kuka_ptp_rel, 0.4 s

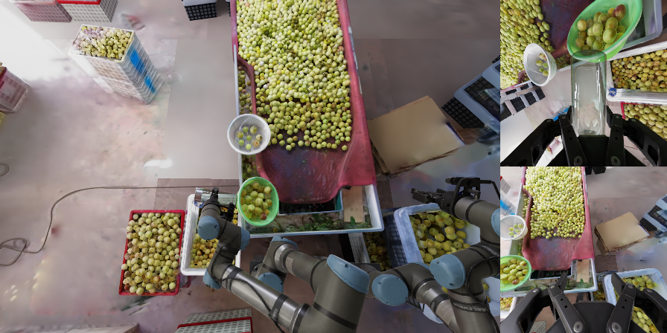R joints -74 -55 -111 -79 83 14, 376 -316 574, 47 -2 -88, 0 -100 2, 88. L joints -23 -72 -137 -43 65 163, 376 502 339, 48 7 -87, -86 21 -46, 63. Camera 205 330 1432, 28 1 -96, 2 -100 0

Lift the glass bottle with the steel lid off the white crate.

L: PTP_REL {A1 -0.51, A2 -0.16, A3 0.54, A4 0.02, A5 0.10, A6 -0.39}
L: GRIP(22.9)
